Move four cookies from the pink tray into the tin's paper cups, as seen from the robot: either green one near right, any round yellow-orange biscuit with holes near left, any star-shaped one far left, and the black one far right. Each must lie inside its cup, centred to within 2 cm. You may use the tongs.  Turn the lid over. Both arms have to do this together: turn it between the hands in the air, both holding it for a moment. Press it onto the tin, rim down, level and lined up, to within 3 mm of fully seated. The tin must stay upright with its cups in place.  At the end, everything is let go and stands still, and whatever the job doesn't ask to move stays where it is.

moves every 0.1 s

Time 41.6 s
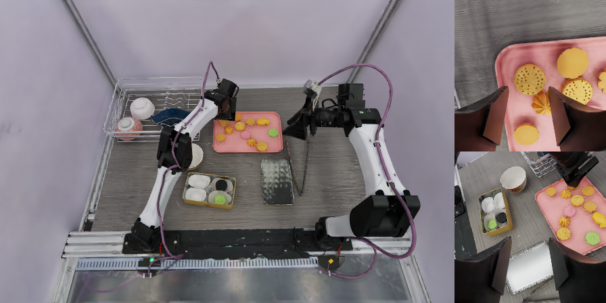C559 R544665372412536532541522588050 L492725428505583555600500490056

R501501500
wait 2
L501501501500498500500
L501503503500496500500
L502504504500494500500
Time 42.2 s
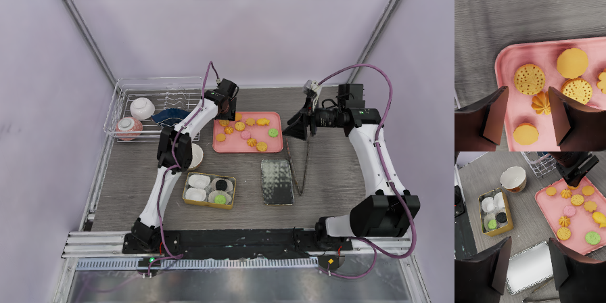C559 R544666372412536532541522588050 L493725429505583556600500491056

L502506506500493501500
L501511503499494501500
L499515498497495502500
L498518495497497503500
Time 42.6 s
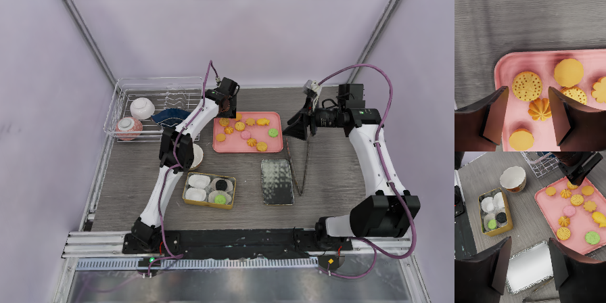C559 R544665372412536532541522588050 L493725431504582558600498495056

L499518495497498503500
L499522495497498503500
L500524495497498502500
L500527496497498502500
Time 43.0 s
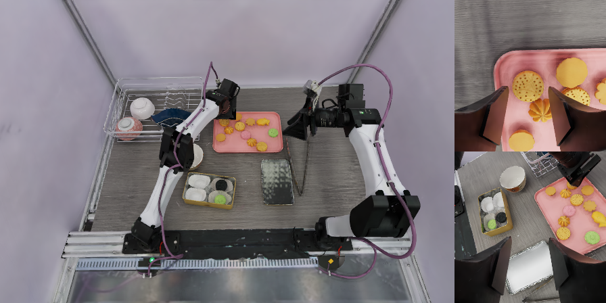C559 R544666372412536532542522588050 L493727430503582557600499496056

L500525497498499502500
L501521499
L501520499
L501515499
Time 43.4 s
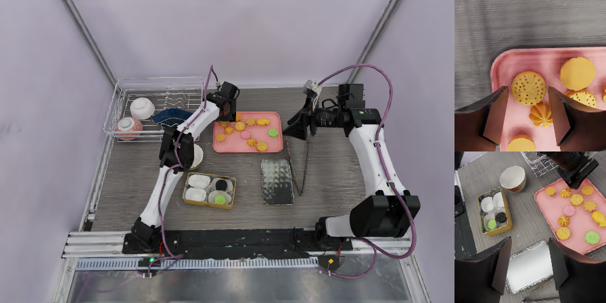C559 R544666372412536532542522588050 L493730430503583556600499496056

L501512499
L500513498
L500513497
L500512497
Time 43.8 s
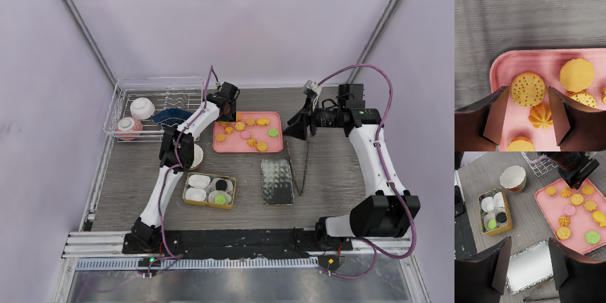C559 R544666372412536532542522588050 L493731430503582557600499496056

L500511498
L500510498
L499508498
L499504499499499500481
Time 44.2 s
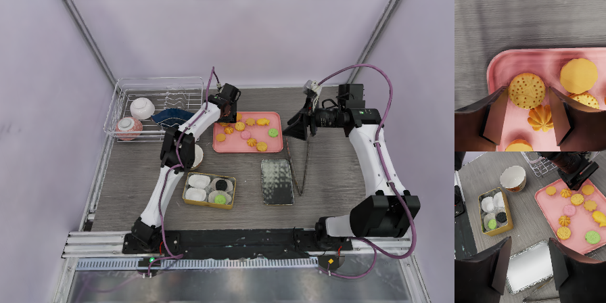C559 R544666372412536532542522588050 L493732430502583556600500497053

L499504499499499500481
L499504499499500501486
L499503499499500501489
L499503499499500501489
L499503499499500501489
L499488498
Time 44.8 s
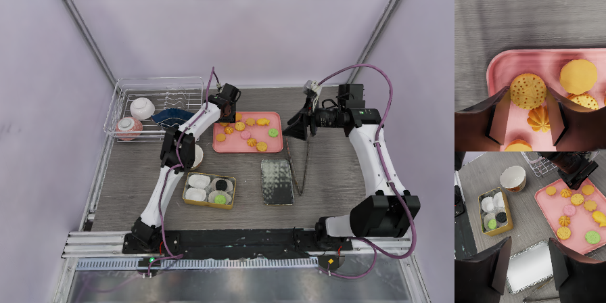C559 R544666372412536532542522588050 L493732430502582557600500497048

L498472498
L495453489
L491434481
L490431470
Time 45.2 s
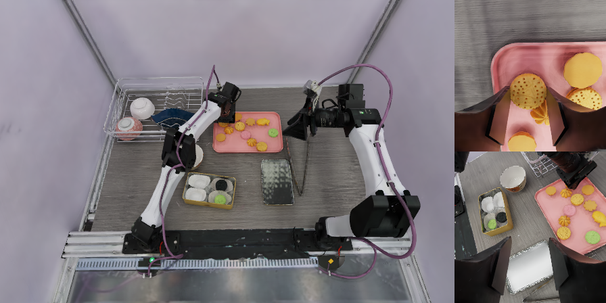C559 R544666372412536532542522588050 L492731427498585552600504497048

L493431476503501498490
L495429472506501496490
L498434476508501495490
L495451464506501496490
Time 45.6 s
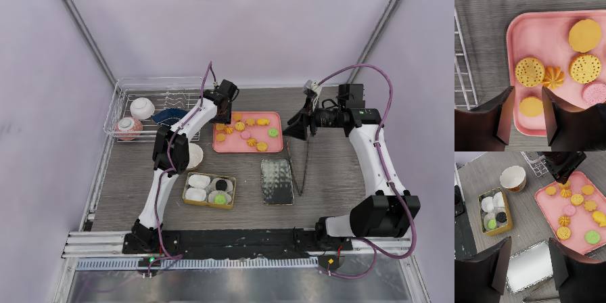C559 R544666372412536532542522588050 L488721417498587550600505496037

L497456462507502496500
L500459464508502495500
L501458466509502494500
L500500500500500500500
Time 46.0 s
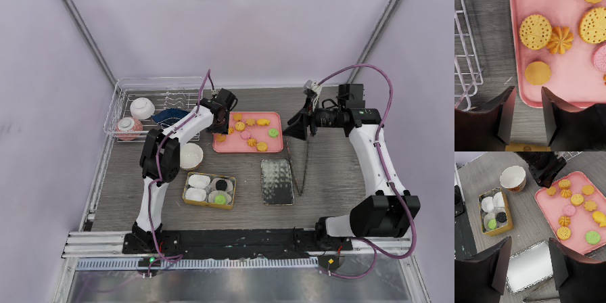C559 R544666372412536532542522588050 L486719404498588547600506493037

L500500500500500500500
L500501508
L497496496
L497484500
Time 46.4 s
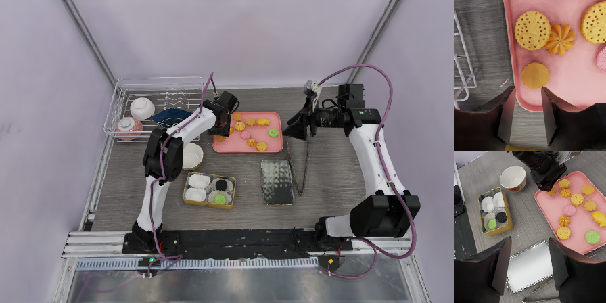C559 R544666372412536532542522588050 L487723404497589546599507493037

L497483501503500498500
L497483501503500498500
L497480506504494498506
L498476512506489497506
L500473519509483496510
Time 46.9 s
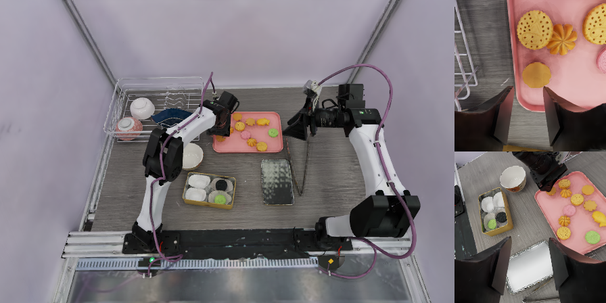C559 R544666372412536532542522588050 L487722405495589546600507497042

L501471525511479496506
L500478527510476496508
L498490524508475497505
L496500521506475498506
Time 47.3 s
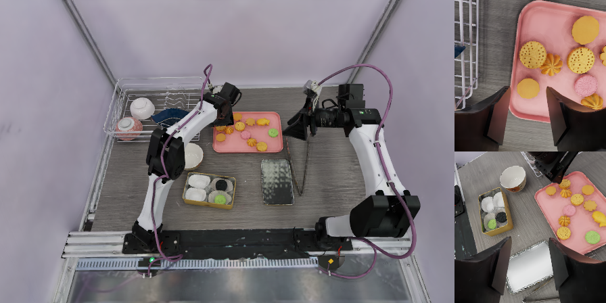C559 R544666372412536532542522588050 L488715413489583554598501517051

L495503518506475499500
L496500513505481499500
L495498512505482499500
L495498511505484499500
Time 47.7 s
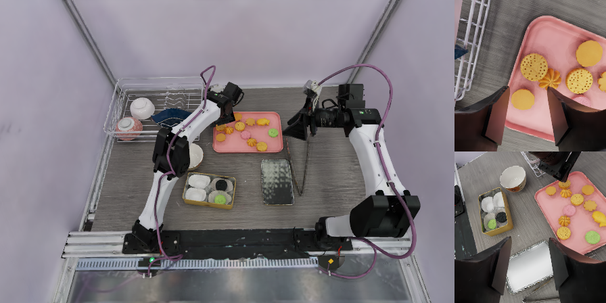C559 R544666372412536532542522588050 L488717417481581555594499535053

L496498513505485499500
L496500511504487499500
L496502509503488500500
L496501508504488500500
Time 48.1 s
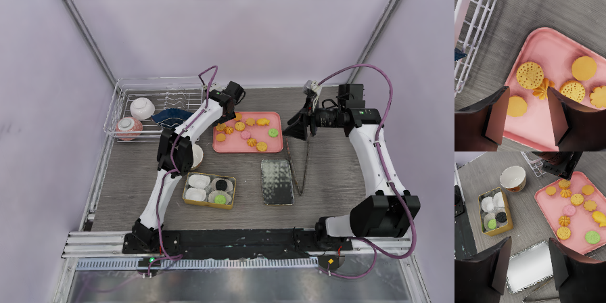C559 R544666372412536532542522588050 L488718420476580555589496545053

L496501509504488500500
L495500506503490500500
L496498504502493500500
L496497501501496501500
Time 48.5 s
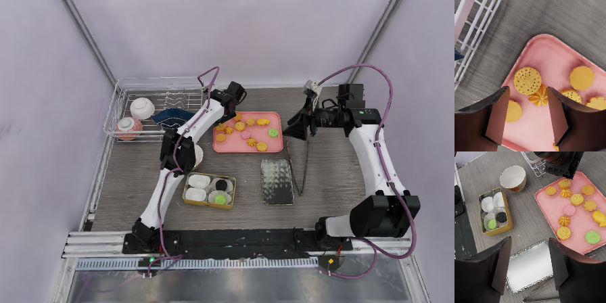C559 R544666372412536532542522588050 L488719421472579555585494552053

L496496501501497501500
L497496502
L497495503
L498496502
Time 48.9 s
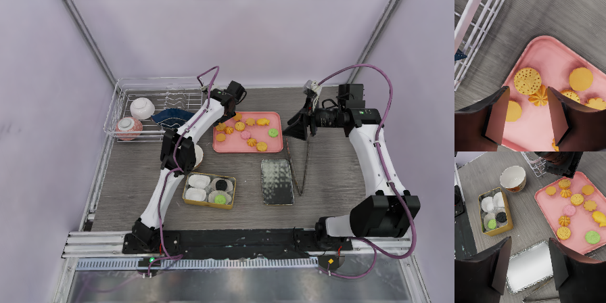C559 R544666372412536532542522588050 L487718422472578555584493553053

L498499501
L498502499
L499502499
hold
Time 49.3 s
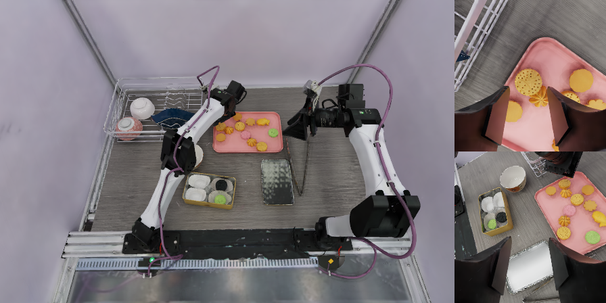C559 R544666372412536532542522588050 L487718422470578555584494554053

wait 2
L501508500
L502516500499499500500
L502522500498498500500
L502526500498497500500
L503524501
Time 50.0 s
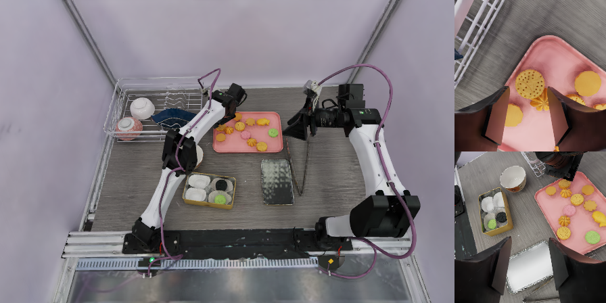C559 R544666372412536532542522588050 L487723421469579552583496555053

L503517501
L503510502
L503509502
L503511501
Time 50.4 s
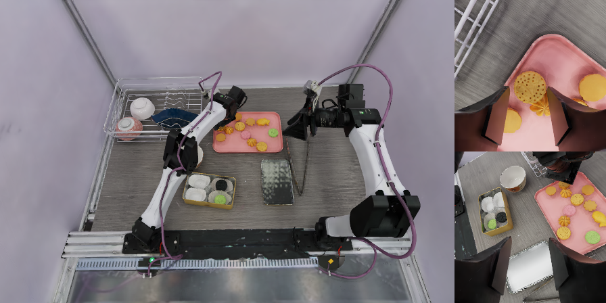C559 R544666372412536532542522588050 L487727421468579552583497556053

L503513501
L503512502
L504512502
L503511501
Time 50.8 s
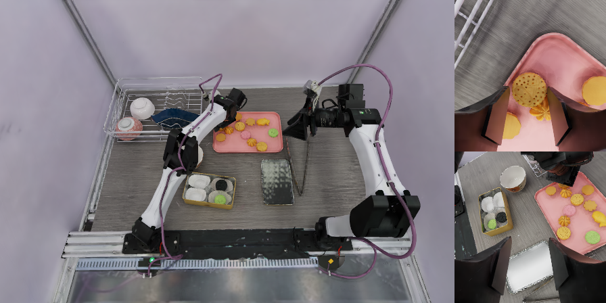C559 R544666372412536532542522588050 L487729422468579552582496556053

L503510501
L503508500
L503505500
L502505500
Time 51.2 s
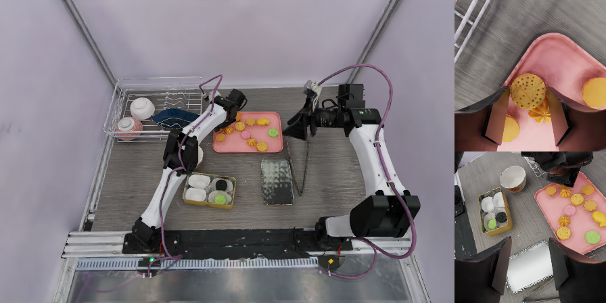C559 R544666372412536532542522588050 L487730422468579552582496556053

L502506499
L502506499
L502504499
L502501499
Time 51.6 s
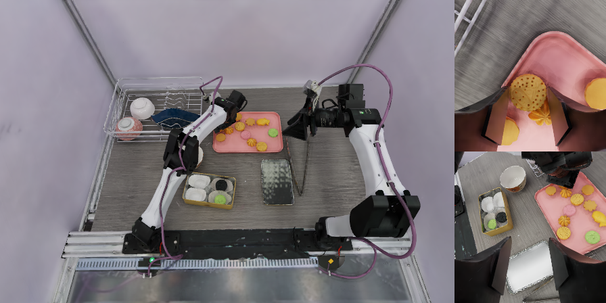C559 R544666372412536532542522588050 L487732422468579552582496556053

hold
L501499499500501500483
L501499499500501499483
L501499499499501499487
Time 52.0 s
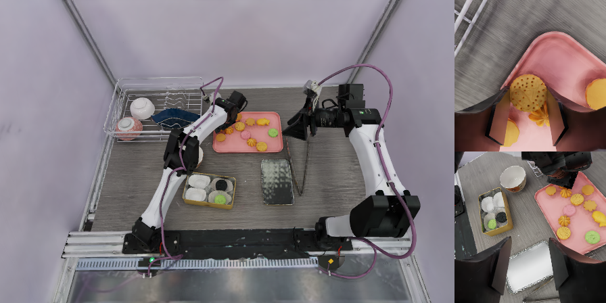C559 R544666372412536532542522588050 L487732422467578553582496556048

L502499500499501498489
L502498500499501498489
L502499499499501498489
L503483501502501497490
L504467503505501495490
L505448505508501493490
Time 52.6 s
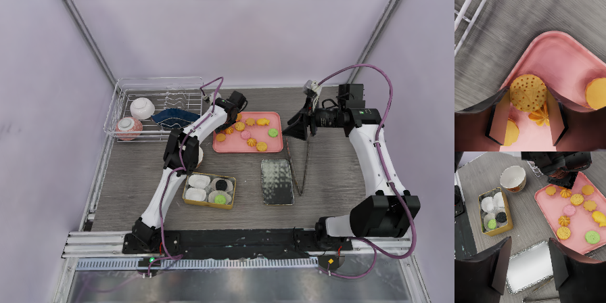C559 R544666372412536532542522588050 L488731422468579553583496556048

L505430506512501491490
L503417502514502491490
L501412495514503492490
L499431481510508495490
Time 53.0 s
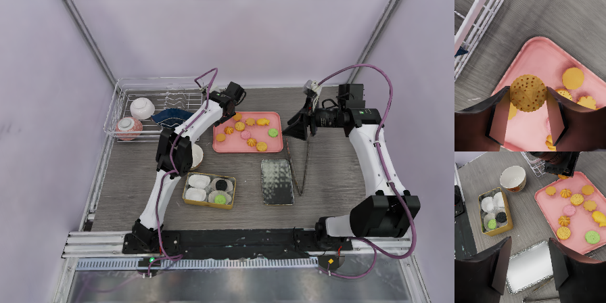C559 R544666372412536532542522588050 L488714421475576560583485554048

L500453469506513498490
L501473462502516501490
L505481461500518502490
L508481463501520501490
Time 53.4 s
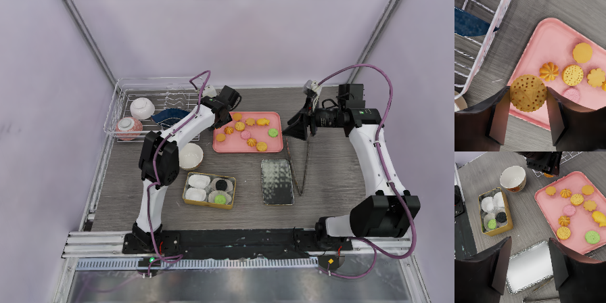C559 R544666372412536532542522588050 L485709408481577561589488543048

L507481463501520501490
L503481462501519501490
L503480462502519501490
L501482461501519501490
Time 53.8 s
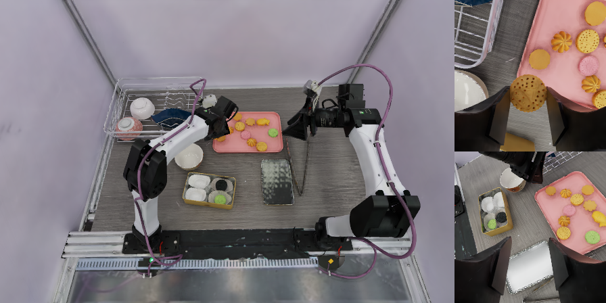C559 R544666372412536532542522588050 L484708394489579560596493528048

L502484472501514500490
L501486472501514500490
L498488470501513500490
L493493460500515502490
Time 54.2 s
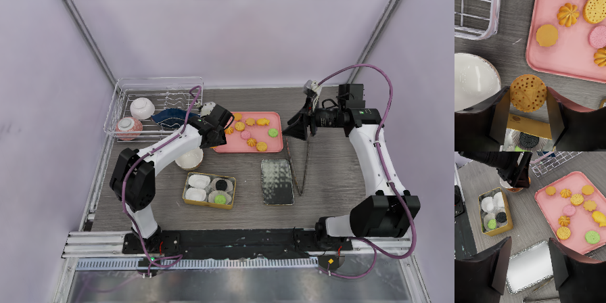C559 R544666372412536532542522588050 L481708383494581558599496516048

L496489469501512501490
L496487471502512500490
L494490470501512500490
L489496461499513501490
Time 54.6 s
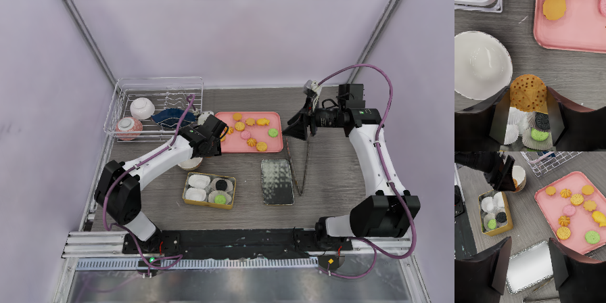C559 R544666372412536532542522588050 L477707372499582558600497505048

L492494469500511501490
L493493469500510501490
L491496467499510502490
L486501458497512503490
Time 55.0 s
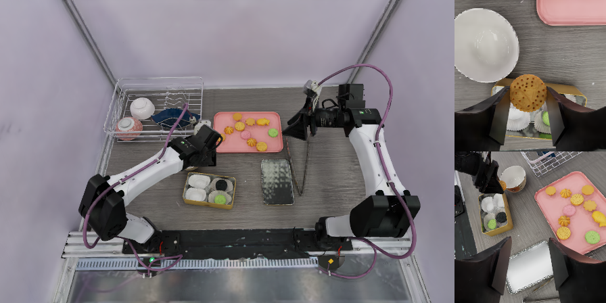C559 R544666372412536532542522588050 L474706363504582557600498496048

L487500465498510502490
L488502465498508502490
L490506466499506502490
L490510463498506502490
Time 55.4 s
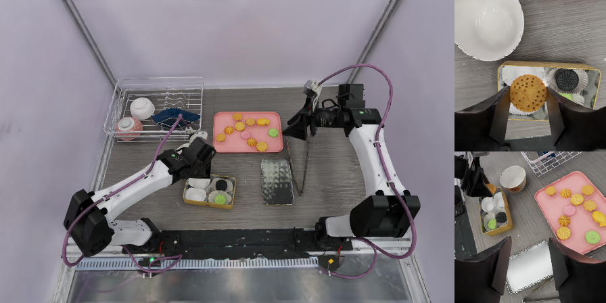C559 R544666372412536532542522588050 L470708352508583556599499488048

L489509466498504502490
L492504479
L494504484
L495506486
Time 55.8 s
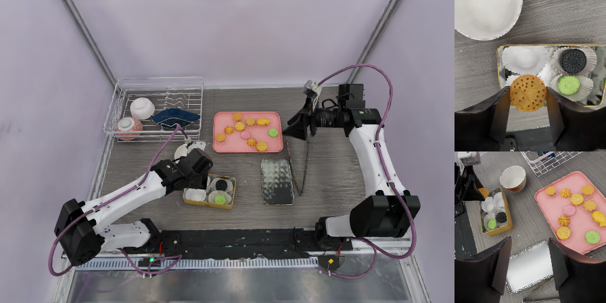C559 R544666372412536532542522588050 L468710345510584554599499484048

L494506485
L494504488
L493502491501498502490
L493502493502497502490
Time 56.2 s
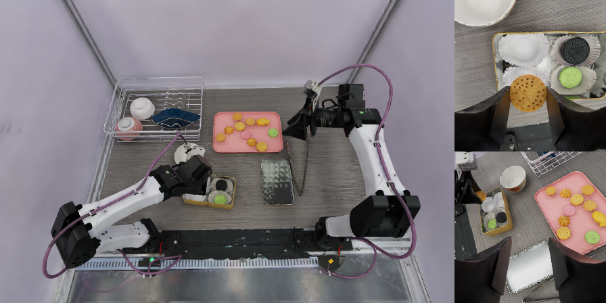C559 R544666372412536532542522588050 L468712340510584553599499483048

L493503492501498502490
L493503492502498502490
L493502494501497502490
L493500497502497502490
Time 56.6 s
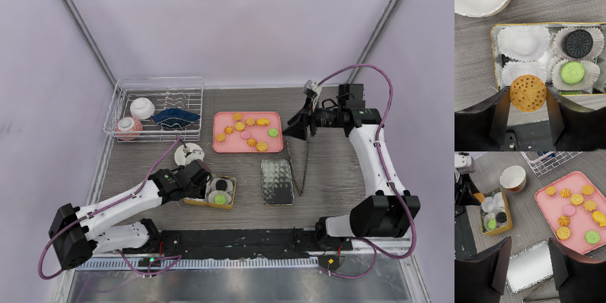C559 R544666372412536532542522588050 L467713338511584553598499483048

L494499500502497502490
L494499501502498502490
L495499501501498502490
L495498501501498502490
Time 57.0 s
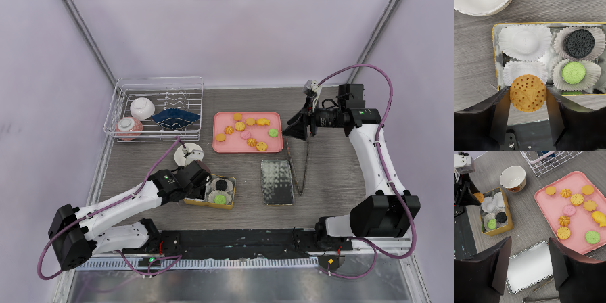C559 R544666372412536532542522588050 L467713338510584553599499484048

L496499501501498502490
L497498501
L499498501
hold
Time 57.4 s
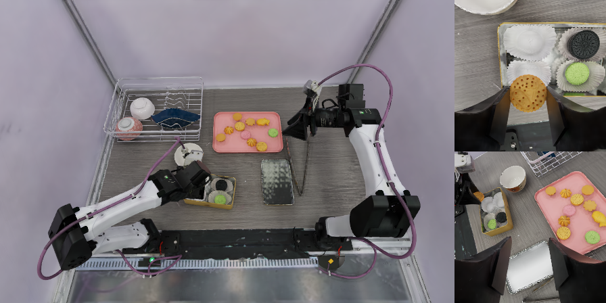C559 R544666372412536532542522588050 L465713338507584554599501485048

L501498500
L502498500
L502498501
L502498501
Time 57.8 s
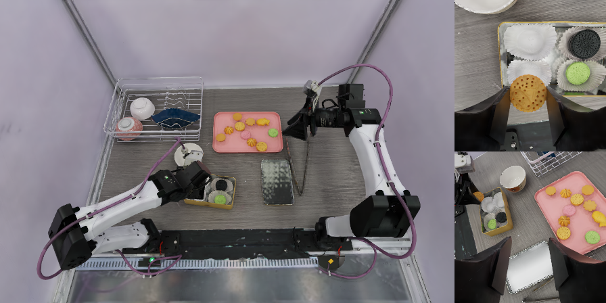C559 R544666372412536532542522588050 L465713338507584554599501485048

L502498501
L501498501
L501498501
L501498501
L501498501
L501498501
L502498501
L501498501
L501498501
L501499501
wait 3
L501503503504501499490
L501507505507502499490
L501510505507501499490
L498517503505501501490
L497524501502501503490
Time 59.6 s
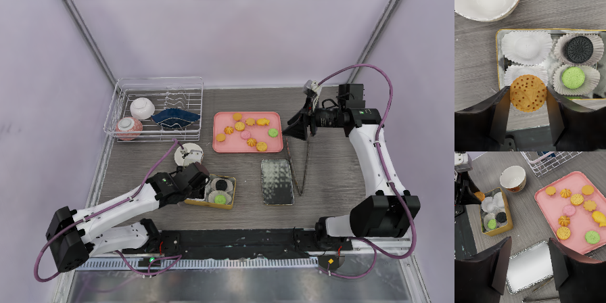C559 R544666372412536532542522588050 L466713339510580559599498485048

L497528501501501503490
L497530500
L497530500
L498528500
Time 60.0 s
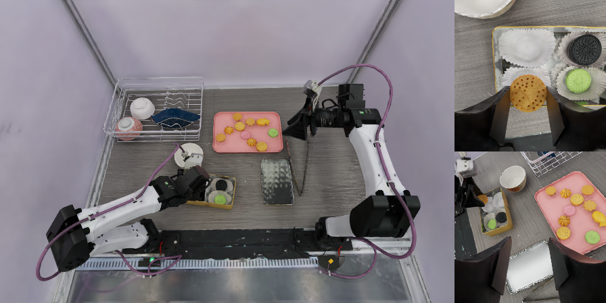C559 R544666372412536532542522588050 L466718339511580559599498485048

L498526500
L497523500
L497521500
L496517499
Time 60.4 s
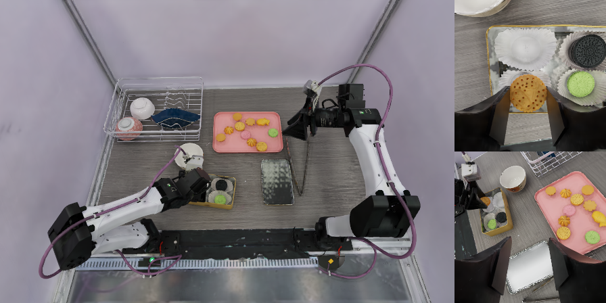C559 R544666372412536532542522588050 L467722340511580559599498484048

L496515499500500503490
L495514498500500503490
L494514497500500504490
L493514497499500504490
